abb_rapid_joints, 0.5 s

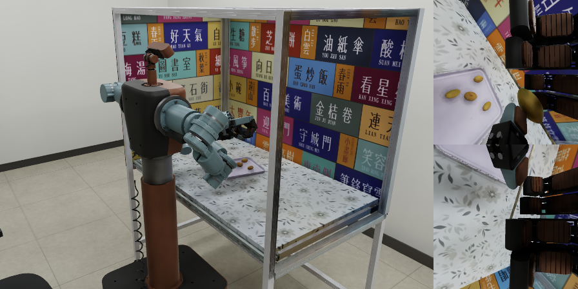R joints 133 -111 7 74 -51 -92 -118, 448 -83 227, 10 -21 -97, -88 44 -18, 4, tips -66 -82 97, -68 -96 101, -43 -100 95, -14 -81 62, 5 -92 52. L joints -87 -108 -71 83 -132 -31 -8, 487 39 205, 55 -1 -84, 81 -22 54, 14, tips -69 84 97, -71 111 106, -45 114 102, -12 83 62, 8 92 53. Camera -723 -1440 851, 56 76 -34, 81 -59 0
T_ROB_R: MoveAbsJ [133.3,-110.8,7.0,74.2,-51.1,-92.2,-118.2], vmax, fine, tool0;
T_ROB_R: g_MoveTo 4.0;
T_ROB_R: Set_thumb [-66.0,-82.0,96.6];
T_ROB_R: Set_index [-67.6,-95.6,101.1];
T_ROB_R: Set_middle [-43.5,-100.3,95.2];
T_ROB_R: Set_ring [-14.1,-81.5,61.9];
T_ROB_R: Set_little [5.5,-91.7,52.3];
T_ROB_L: MoveAbsJ [-87.1,-107.8,-70.7,83.4,-131.7,-31.2,-8.0], vmax, fine, tool0;
T_ROB_L: g_MoveTo 13.8;
T_ROB_L: Set_thumb [-69.3,84.1,97.4];
T_ROB_L: Set_index [-70.5,111.0,106.1];
T_ROB_L: Set_middle [-45.2,113.9,101.7];
T_ROB_L: Set_ring [-12.1,82.6,61.6];
T_ROB_L: Set_little [8.3,91.6,52.6];

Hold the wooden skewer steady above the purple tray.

T_ROB_R: g_MoveTo 1.4;
T_ROB_R: Set_thumb [-66.2,-82.0,96.7];
T_ROB_R: Set_index [-67.8,-96.3,101.7];
T_ROB_R: Set_middle [-43.5,-100.6,95.4];
T_ROB_R: Set_ring [-14.1,-81.4,61.7];
T_ROB_R: Set_little [5.5,-91.9,52.8];
T_ROB_L: MoveAbsJ [-86.9,-108.4,-70.4,83.2,-131.6,-31.2,-7.4], vmax, fine, tool0;
T_ROB_L: g_MoveTo 9.2;
T_ROB_L: Set_thumb [-69.2,83.4,98.1];
T_ROB_L: Set_index [-70.6,111.3,106.3];
T_ROB_L: Set_middle [-45.2,114.0,101.7];
T_ROB_L: Set_ring [-12.1,82.3,61.0];
T_ROB_L: Set_little [8.3,91.7,52.9];
